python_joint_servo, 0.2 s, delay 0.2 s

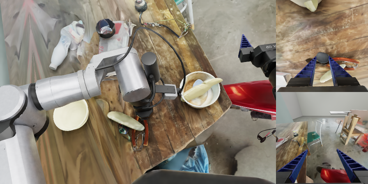R joints -25 -15 -9 -128 -16 71 -87, 542 -230 191, 96 12 -27, 13 -99 1, 103. L joints -85 53 -75 -101 87 80 101, 370 115 15, 1 -5 -100, -98 -17 0, 43. Camera 144 -2 714, 38 20 -90, 8 -98 -18
right.servo_j([-0.430, -0.268, -0.156, -2.242, -0.284, 1.232, -1.514])
right.gripper.move(0.103)
left.servo_j([-1.491, 0.927, -1.310, -1.758, 1.511, 1.393, 1.763])
left.gripper.move(0.043)

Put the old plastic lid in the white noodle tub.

left.servo_j([-1.589, 0.977, -1.238, -1.777, 1.629, 1.501, 1.769])
left.gripper.move(0.000)
